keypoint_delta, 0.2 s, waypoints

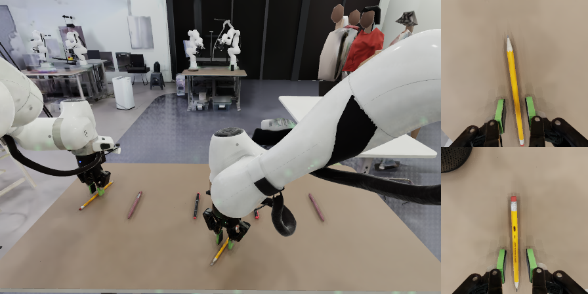R 20 557 505, 0 100 0, 88 0 -48, 27. L -457 559 739, -1 100 -1, 96 0 -27, 27. Camera 577, 0 45 89, 100 -1 0

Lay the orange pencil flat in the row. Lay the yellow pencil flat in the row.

R498506500498501504506501500 L500506501504499499496500502
